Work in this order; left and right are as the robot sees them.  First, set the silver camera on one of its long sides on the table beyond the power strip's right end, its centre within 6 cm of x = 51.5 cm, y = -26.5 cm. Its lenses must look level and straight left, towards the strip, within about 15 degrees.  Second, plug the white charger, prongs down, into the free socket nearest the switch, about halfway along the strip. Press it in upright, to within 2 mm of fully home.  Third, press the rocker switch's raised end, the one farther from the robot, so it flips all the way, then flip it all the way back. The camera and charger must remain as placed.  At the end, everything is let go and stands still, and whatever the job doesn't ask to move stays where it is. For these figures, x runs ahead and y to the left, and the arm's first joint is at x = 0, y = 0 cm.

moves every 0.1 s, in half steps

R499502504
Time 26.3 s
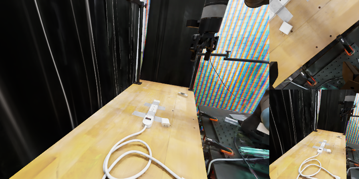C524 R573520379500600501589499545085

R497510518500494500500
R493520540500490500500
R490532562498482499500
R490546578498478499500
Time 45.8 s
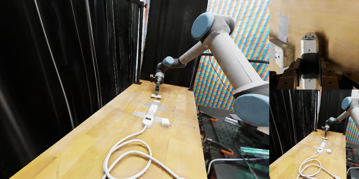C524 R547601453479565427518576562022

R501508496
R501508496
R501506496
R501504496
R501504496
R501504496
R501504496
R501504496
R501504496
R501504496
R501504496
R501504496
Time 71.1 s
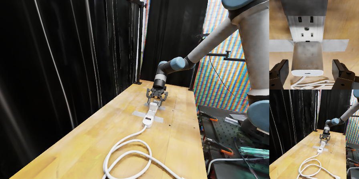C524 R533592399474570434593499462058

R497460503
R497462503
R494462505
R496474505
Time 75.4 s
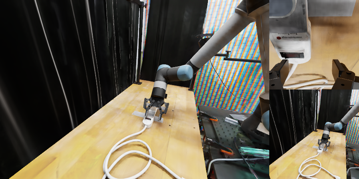C524 R526596370476576440593500462058

R499504502
R499504502
R499504502
R499504502
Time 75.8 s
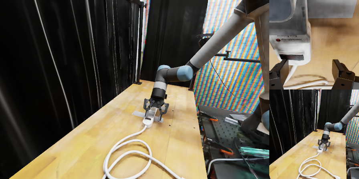C524 R526597370476576440593500462058

R499504502
R499506502
R500504500
hold
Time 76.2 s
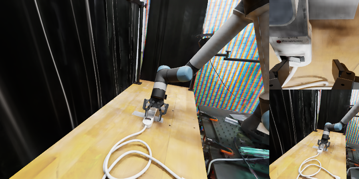C524 R526597370476576440593500462058

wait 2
R502492501
R502484501
R507484498
R509490498
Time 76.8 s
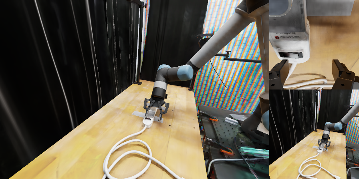C524 R527596370476576440593499462058

R511496497
R511496499
R511494499
R508494500
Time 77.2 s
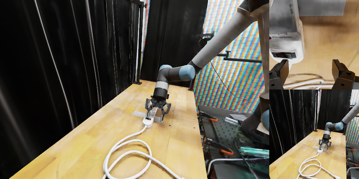C524 R529596369476576440593499462058

R508494500
R506496500
R506494500
R504494499
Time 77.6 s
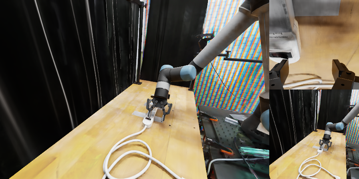C524 R530596368476576440593499462058

R504494501
R502498501
R501500502
R501500502
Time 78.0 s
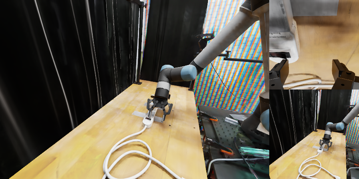C524 R531596368476576440593500462058

R502502501
R502504501
R502504501
R502504501
